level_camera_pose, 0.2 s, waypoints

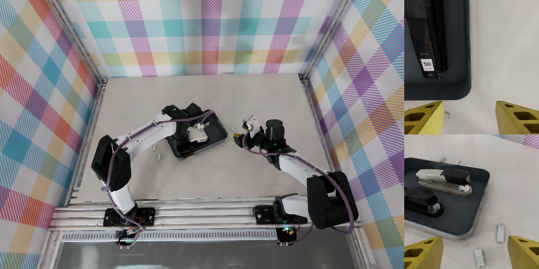R 153 828 491, -63 43 64, 72 1 70, 54. L -85 837 414, 2 100 3, 43 2 -90, 44. Camera 951, -1 87 50, 100 1 0
R538707373437543564572501570054 L479709354502600503543502410044

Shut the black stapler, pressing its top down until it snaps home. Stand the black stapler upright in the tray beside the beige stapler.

R538707373437543564572501570055 L480707355508599510542505409044
